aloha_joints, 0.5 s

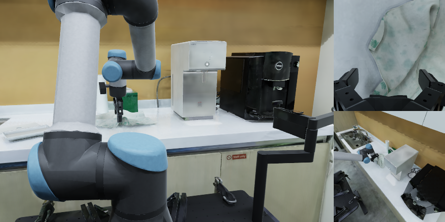R joints -192 -65 98 -134 -87 -105, 671 11 46, 20 1 -98, 98 7 20, 85. Camera -484 56 326, 95 -23 -22, -23 -97 0
[-3.346, -1.133, 1.703, -2.330, -1.518, -1.841, 1.00]

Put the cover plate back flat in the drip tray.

[-3.349, -1.224, 1.678, -2.233, -1.506, -1.672, 1.00]
